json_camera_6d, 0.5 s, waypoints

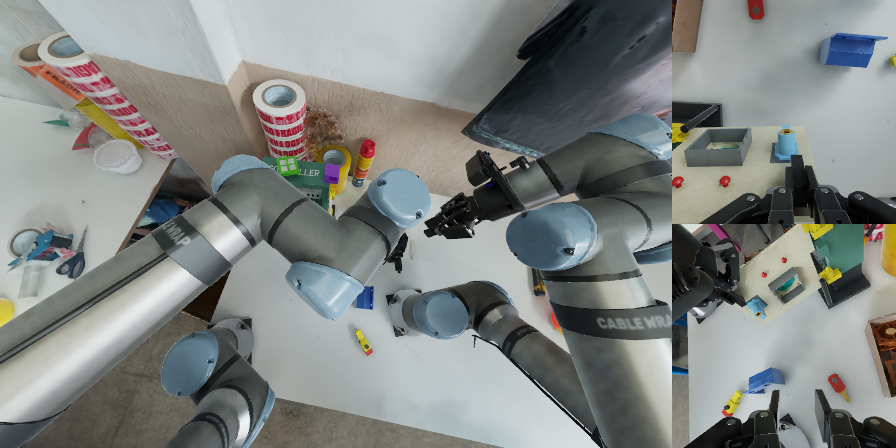R 230 9 487, -60 41 69, 38 -62 69, 33. L 4 81 519, -24 37 90, 0 92 -38, 14. Camera 762, 7 -38 -92
{"right": {"position": [0.230, 0.009, 0.487], "rotation": [-0.708, -0.672, -0.218, 0.376, -0.620, 0.689], "gripper": 0.033}, "left": {"position": [0.004, 0.081, 0.519], "rotation": [0.970, 0.090, 0.226, 0.004, 0.924, -0.383], "gripper": 0.014}}

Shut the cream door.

{"right": {"position": [0.230, 0.009, 0.487], "rotation": [-0.708, -0.672, -0.218, 0.376, -0.620, 0.689], "gripper": 0.033}, "left": {"position": [-0.107, 0.053, 0.521], "rotation": [0.783, 0.622, -0.007, -0.586, 0.734, -0.343], "gripper": 0.000}}
